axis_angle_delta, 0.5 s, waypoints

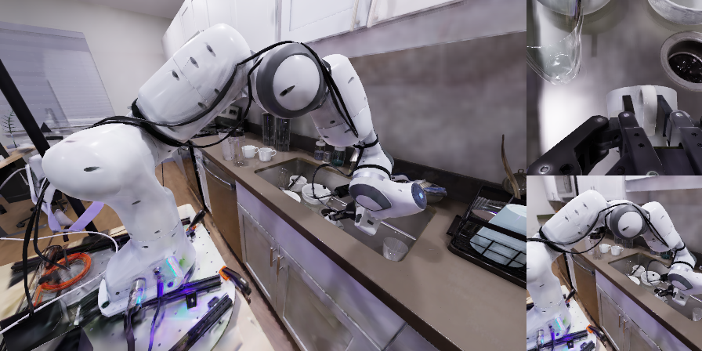R 615 -143 -87, 14 67 -73, 97 -22 -1, 25. Camera 29 -416 412, 53 72 -45, 80 -60 -1

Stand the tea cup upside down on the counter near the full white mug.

position: 1.0 0.6 -0.5; rotation: 0.96 -0.30 0.00 6.5; gripper: 2.5
